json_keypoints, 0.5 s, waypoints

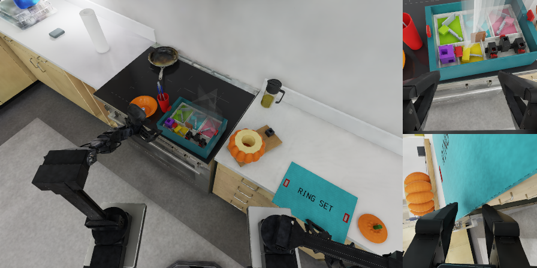R 83 -523 -1, 90 22 -38, -36 -11 -93, 31. L 427 208 250, 61 -51 -60, -64 -77 0, 78. Camera -99 -23 1082, 51 2 -86, 5 -100 1
{"right": {"points": [-24.9, -549.2, 44.2, 92.3, -520.3, 22.8, 73.9, -525.7, -24.6]}, "left": {"points": [353.2, 269.4, 322.2, 395.6, 170.1, 250.5, 458.2, 245.4, 250.0]}}

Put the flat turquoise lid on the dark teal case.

{"right": {"points": [-23.9, -544.2, 44.1, 93.3, -514.9, 23.0, 75.2, -519.4, -23.8]}, "left": {"points": [353.4, 269.0, 322.4, 395.7, 169.9, 250.5, 458.3, 245.3, 250.1]}}
